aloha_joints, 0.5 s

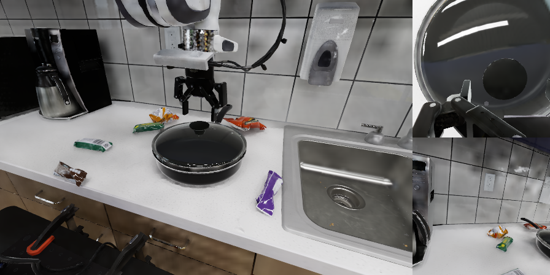R joints -11 4 -5 -132 0 134 -9, 493 -141 146, -3 0 -100, 16 99 0, 87. Camera 9 -335 362, 83 30 -47, 34 -94 1
[-0.190, 0.077, -0.089, -2.300, 0.007, 2.347, -0.160, 1.00]

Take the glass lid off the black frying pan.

[-0.191, 0.114, -0.088, -2.340, 0.018, 2.450, -0.165, 1.00]
